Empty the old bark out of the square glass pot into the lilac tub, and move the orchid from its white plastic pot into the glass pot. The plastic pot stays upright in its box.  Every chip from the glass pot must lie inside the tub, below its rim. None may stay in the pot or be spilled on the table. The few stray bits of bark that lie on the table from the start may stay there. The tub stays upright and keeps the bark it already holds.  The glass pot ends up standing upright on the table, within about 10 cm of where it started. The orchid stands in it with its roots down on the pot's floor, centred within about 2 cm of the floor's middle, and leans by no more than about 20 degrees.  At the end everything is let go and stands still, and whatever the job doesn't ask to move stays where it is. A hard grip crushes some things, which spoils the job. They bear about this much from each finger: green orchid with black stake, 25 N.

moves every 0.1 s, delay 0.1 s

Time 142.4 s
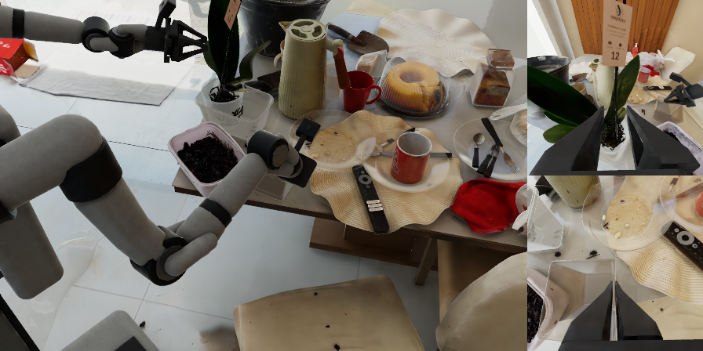C548 R518733465518579559587516453003e453692377 L466684523597521511512500401034e341645491

R495501504 L499501505
R495502503 L499501505
R495502503 L499501505
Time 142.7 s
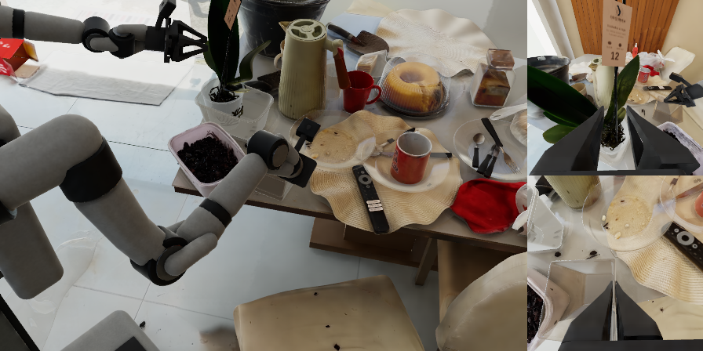C548 R518733465518578559587516453003e453692377 L466684523597521512512500401034e341645491

R496502502 L499502503
R497501501
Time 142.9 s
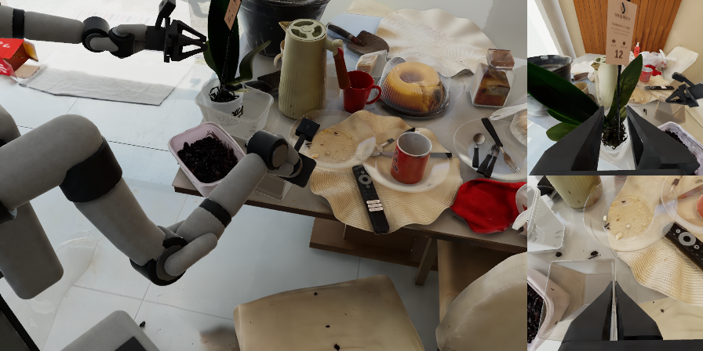C548 R517733465518578560587516453003e453692377 L465684524597521513513500401034e341645491

R498501501
R498501501
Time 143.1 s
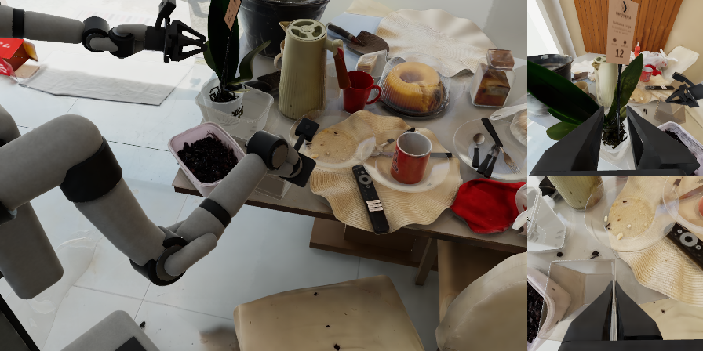C548 R517733465517578560587516454003e453692377 L465684525597521513514500401034e341645491

hold
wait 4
R500500500500500501532 L508502499
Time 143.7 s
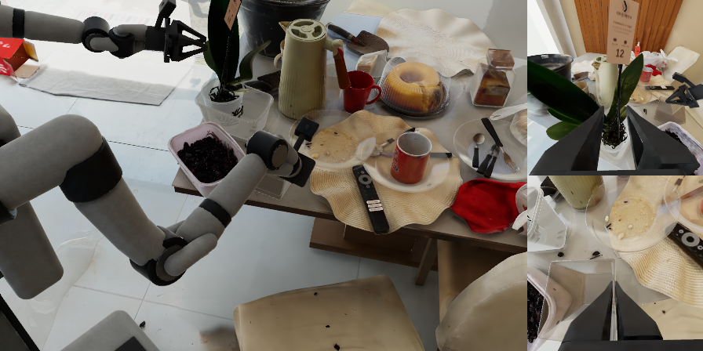C548 R517733466517578561587517454003e453692377 L465684525597521513514500401034e341645491

R500500500500500501532 L516504499
R501500499500501500525 L526506497
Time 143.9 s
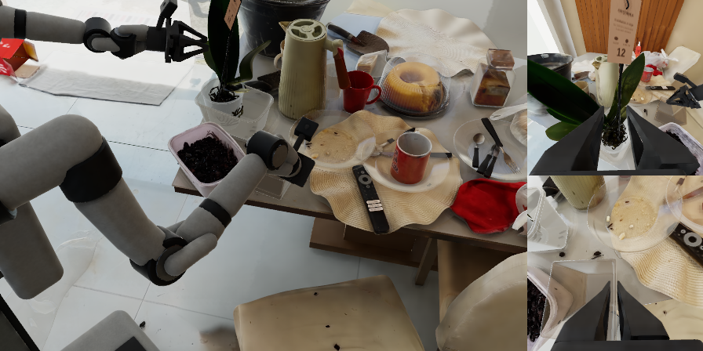C548 R516733466516578561587518455019e453692377 L467685525597522514514499401034e343646492

R502500499500501499507 L531506497
R501493492 L529502499
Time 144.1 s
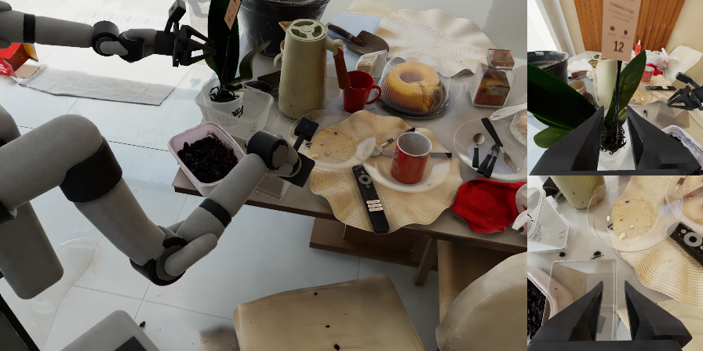C548 R516733466516578561587518455034e453692377 L472688524596523514514499401034e347649492

R499485487 L525501500
R498475476501499499500 L518500502
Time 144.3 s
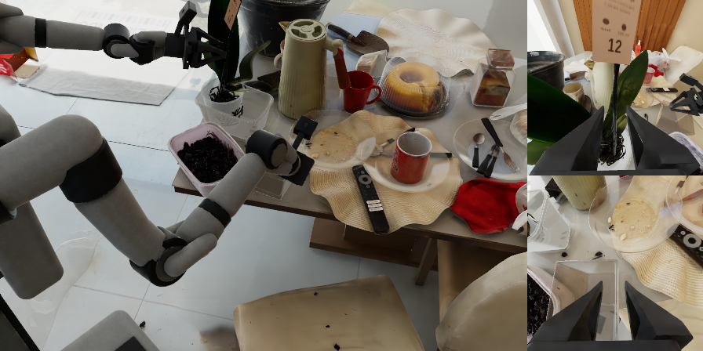C548 R516731466516577562588518455034e453692376 L477689524597522514514499401034e352652492

R497473468501498499500 L514500501
R494472459503493499500 L508498500501500499472
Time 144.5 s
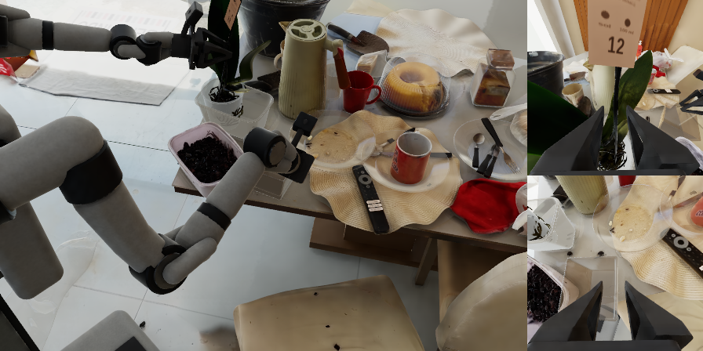C548 R515725461516576563588517456034e454693371 L480690525596522514515499401034e355653491

R492471456506489499500 L503497500501500499472
R493473448508486498500 L500497501501501499485
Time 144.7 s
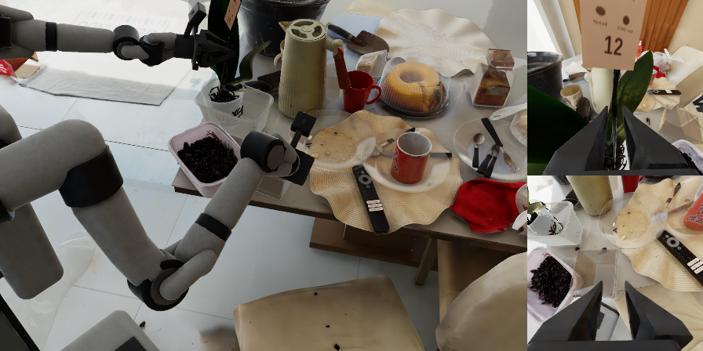C548 R513718454512573567591519463034e454692362 L481690524597522514515499401014e356654491

R491474446510483497500 L500498501
R489478447509482497500
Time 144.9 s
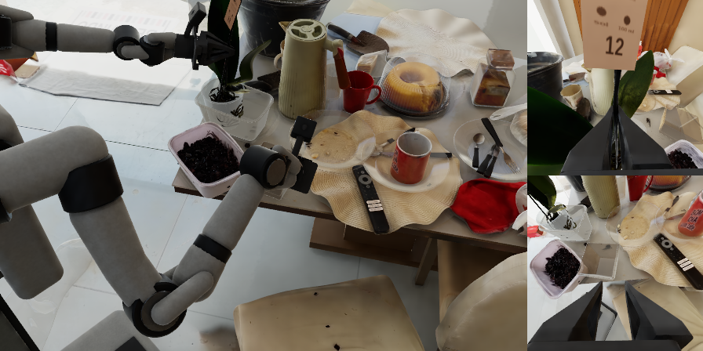C548 R512711444506567574595519474034e453690350 L481690524597522514515499401007e356654491

R489482450508482497500e484484446 L500498501
R489486460507485498500e484488461 L500492501
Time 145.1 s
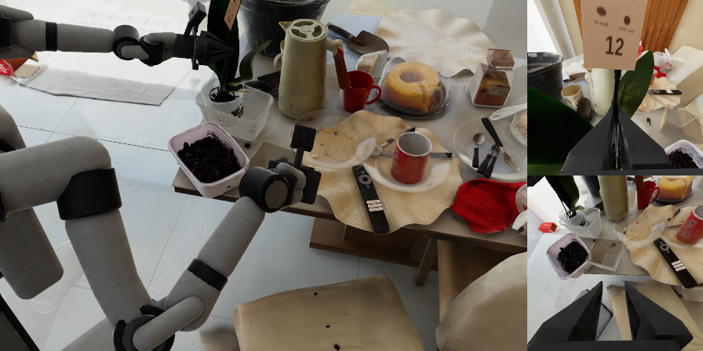C548 R511705433499562579598518487034e451688338 L481690525597522514515499401007e356654491

R491490467505489499500 L500487500
R492496484503494500500 L500474500
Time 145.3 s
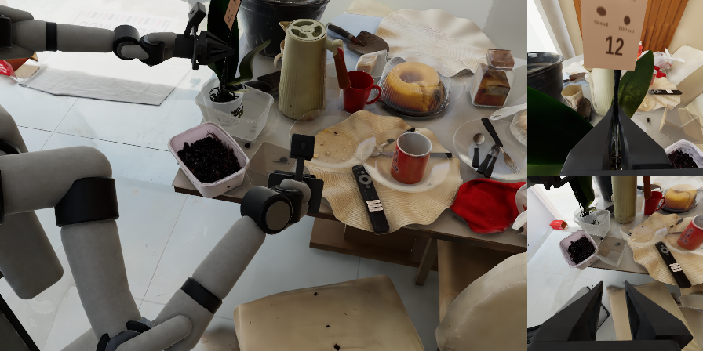C548 R510701426493558581599516498034e448685331 L481690525596522514515499401007e356654491

R496502494 L502460499
R498502500 L504448500
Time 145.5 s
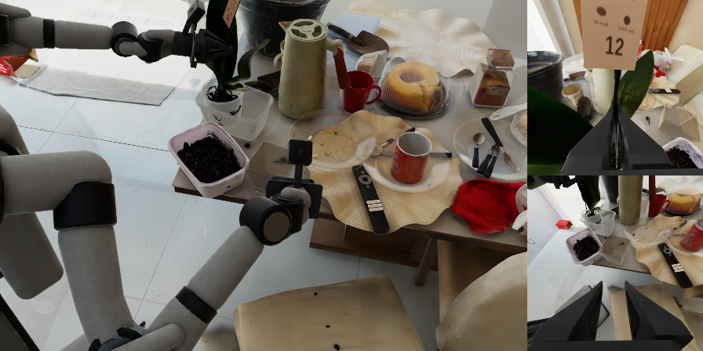C548 R509701423490556582599516501034e446685329 L481687524596523514514499401007e355652492

L503446502
L501447502
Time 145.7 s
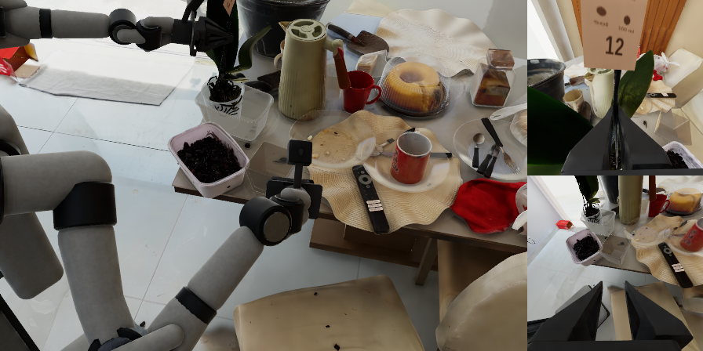C548 R509701423490556582599516501034e446685329 L481678524597523513514499401007e354648492

L501448501
L501453501
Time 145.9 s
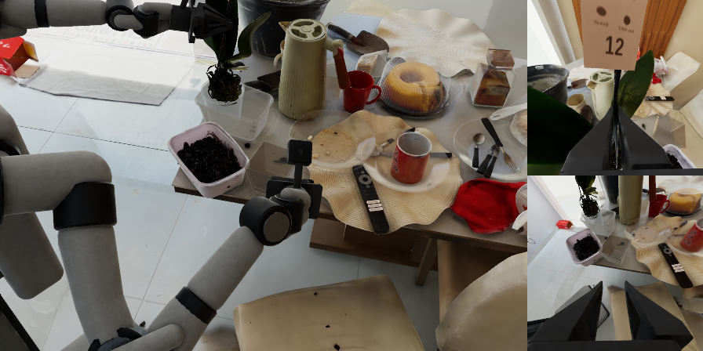C548 R509701423490556582599516501034e446685329 L481669525597523513514499401007e353643493

Re502495496 L501459500
Re502495496 L500476499
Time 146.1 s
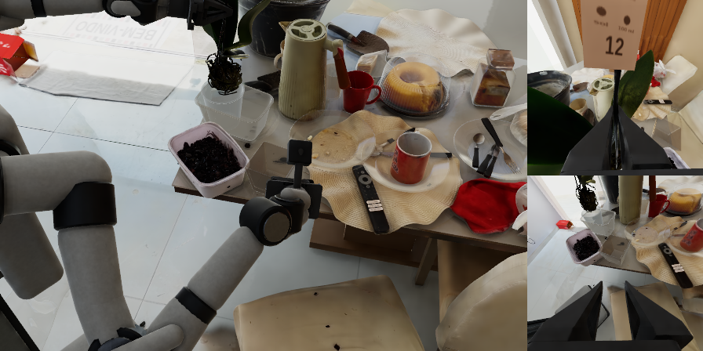C548 R508701423490556582599516501034e446685329 L481662525597522513514499401007e353640493

R502500499 L500487499
R502500499 L500494500
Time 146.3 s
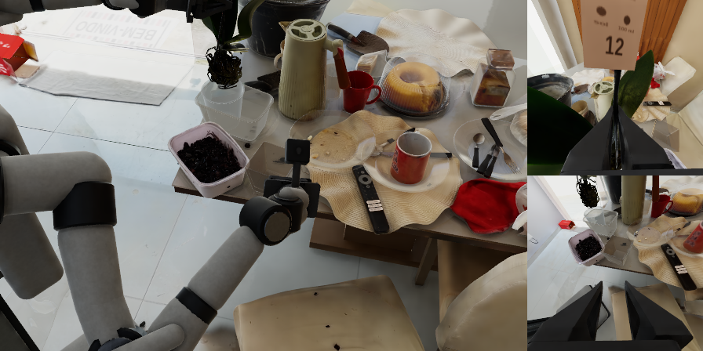C548 R507701423489556582599517502034e446684328 L481658525597522513514500401007e352638493

L501495500
L501495499
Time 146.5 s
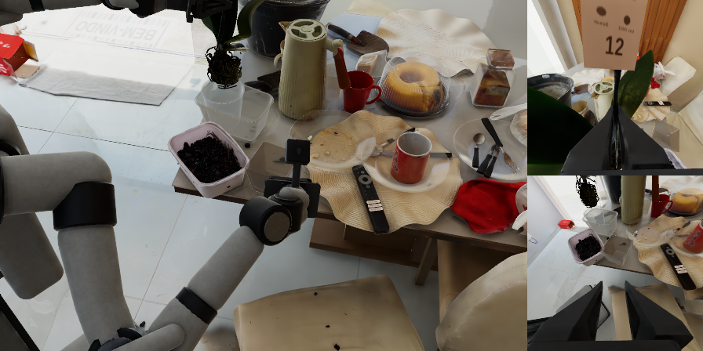C548 R508701423489556582599516502034e446684328 L481658525597522513514500401007e352638493

L501495499
L501495499
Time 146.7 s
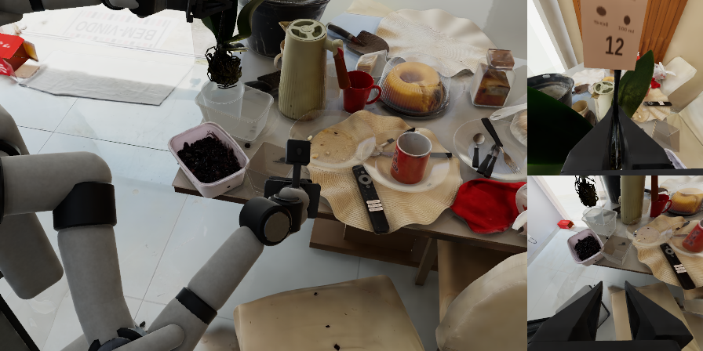C548 R508701423489556582599516502034e446684328 L481658525597522514514500401007e352638493

L500496500
hold
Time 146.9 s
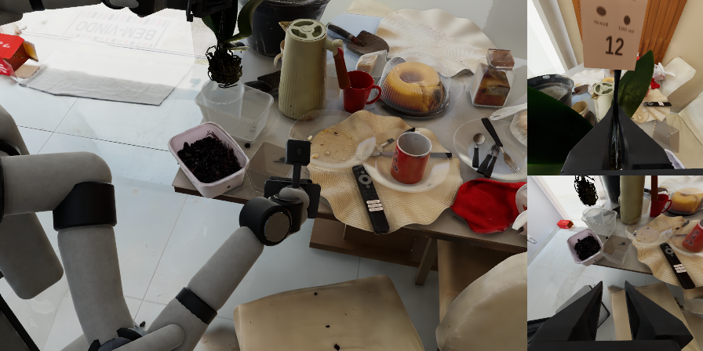C548 R508701423489556582599516502034e446684328 L481657525597521514514500401007e352638493

hold
hold
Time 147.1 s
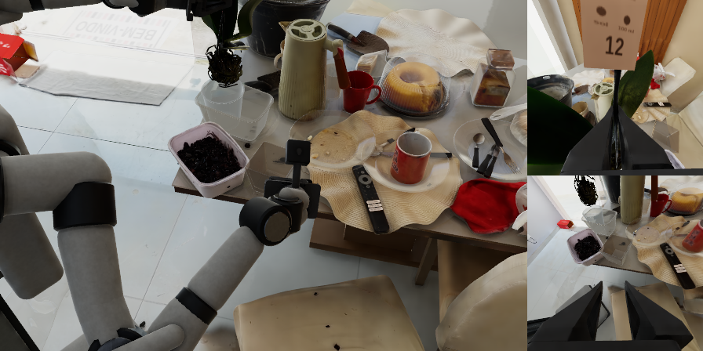C548 R508701423489556582599516502034e446684328 L481657525597521514514500401007e352638493

hold
L505500490500502500500
L511500479500504500500
L517500467500506500500
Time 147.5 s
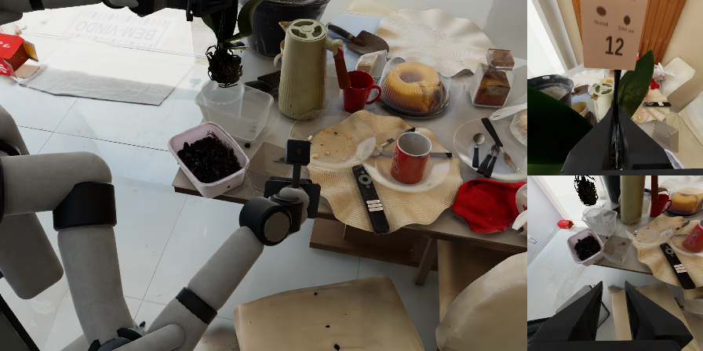C548 R508701423489556582599516502034e446684328 L482657523597521513513500401007e353638493

L521502459499508501500
L525502451500510501500
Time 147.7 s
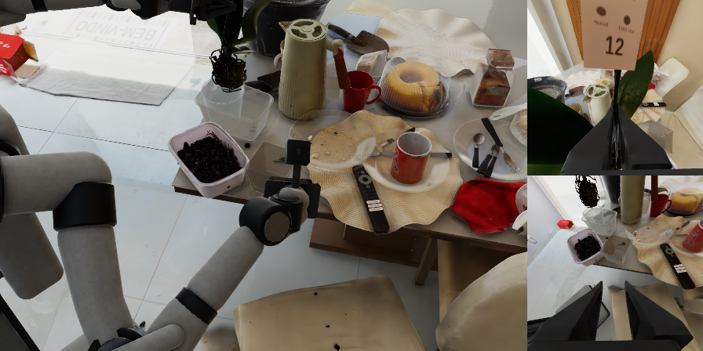C548 R508701423489556582599516502034e446684328 L485657517597521509509499400007e354638493

L527501447501511500500
L529501443500511500500
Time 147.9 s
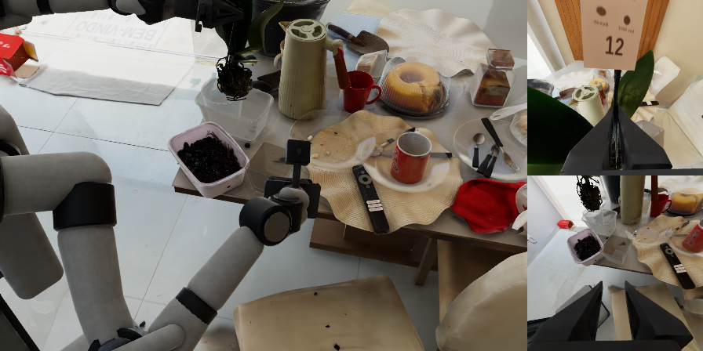C548 R508701423489556582599516502034e446684328 L490657508597522503503499400007e358639493

L529502443500511500500
L527504445500511500500
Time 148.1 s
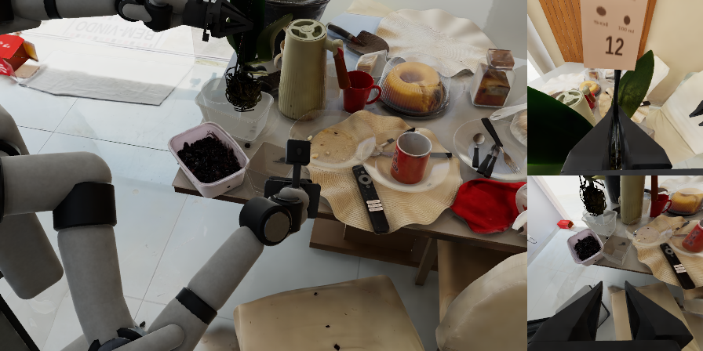C548 R508701423489556582599516502034e446684328 L495657497597522496496499400007e362641492

L526507448500511500500
L524511452500510500500
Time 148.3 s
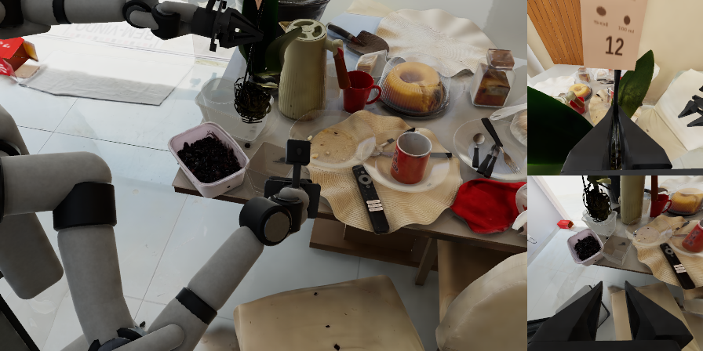C548 R508701423489556582599516502034e446684328 L500657487597522489489499401007e367642492

L523514455500509500500
L519515460500508501500
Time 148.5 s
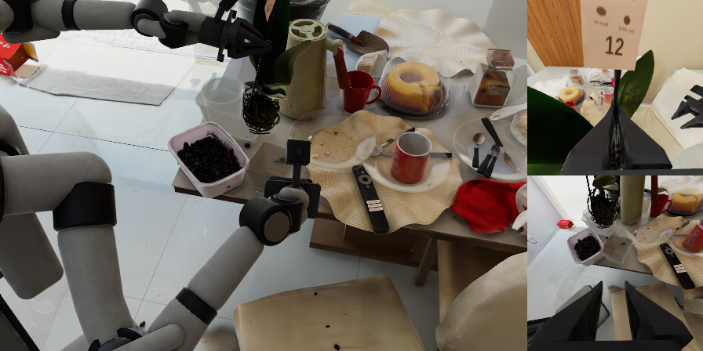C548 R508701423489556582599516502034e446684328 L504658478596521484483500401007e372644490

L516516464499508501500
L512516472499506501500
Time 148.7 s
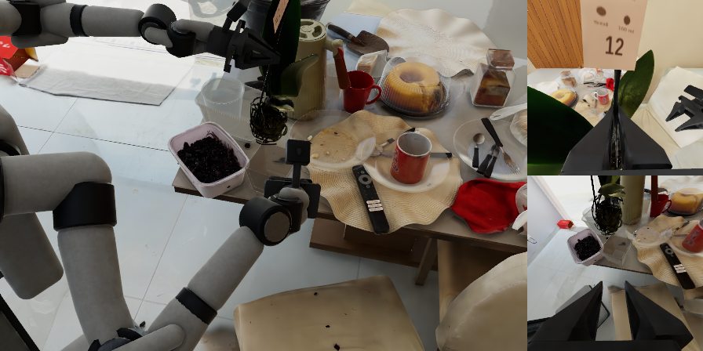C548 R508701423489556582599516502034e446684328 L508660471595521479479500402007e376646489

L511515476499505501500
L506511485500503500500
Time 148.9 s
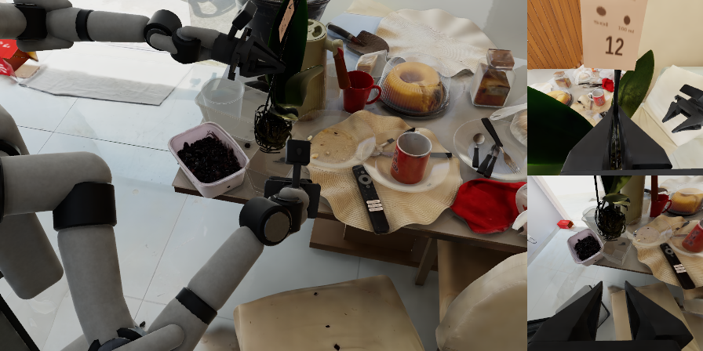C548 R508701423489556582599516502034e446684328 L510661467595522477476500403007e378647488

L502507491
L500505497
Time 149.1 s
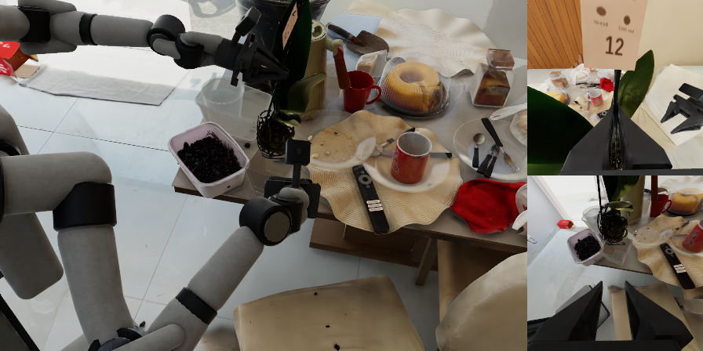C548 R508701423489556582599516502034e446684328 L511663464594522475474500403007e380648487

L500505498
L500505498
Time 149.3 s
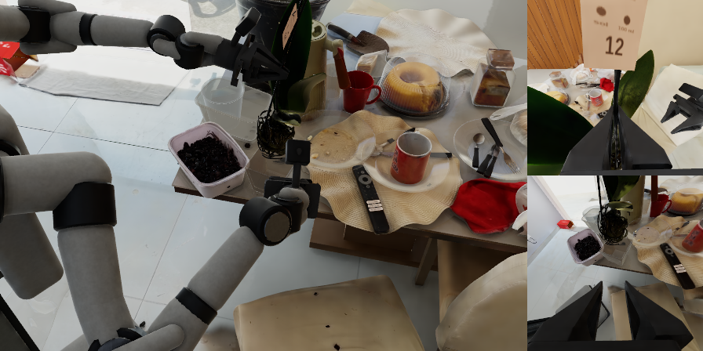C548 R508701423489556582599516502034e446684328 L511663464594522475474500403007e380648487

L500505498
L500504497
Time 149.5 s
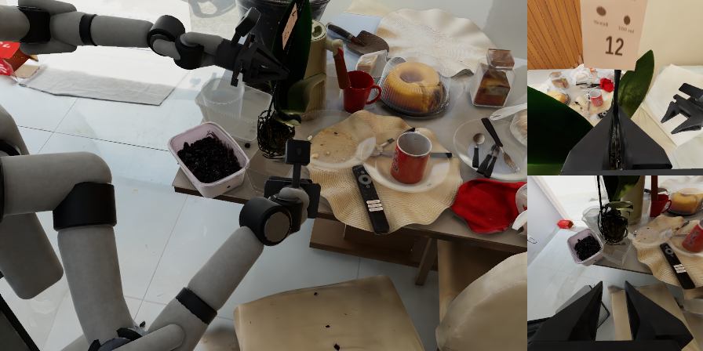C548 R508701423489556582599516502034e446684328 L511663464594522475474500403007e380648487

L500502498
L501501498
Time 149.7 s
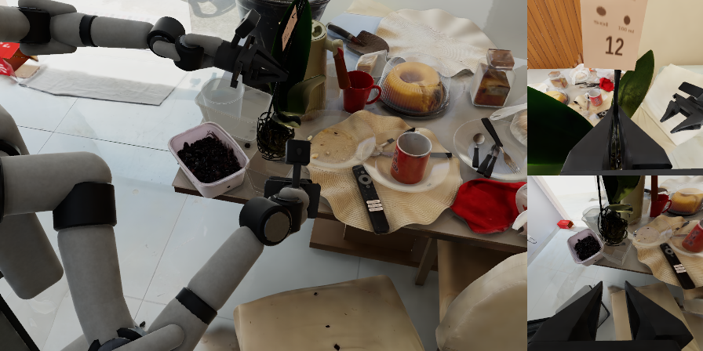C548 R508701423489556582599516502034e446684328 L511664464594522475474500403007e380648487

hold
hold
